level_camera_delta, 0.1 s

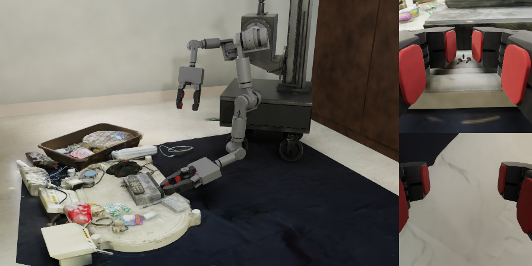R -87 788 2677, -13 95 -28, -91 0 41, 106. L -175 928 1734, -88 25 -41, -41 8 91, 33. Base. Camera 953, 0 34 94, 100 0 0

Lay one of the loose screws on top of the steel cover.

R500500500500500500501 L498499500500500500512 B500500500
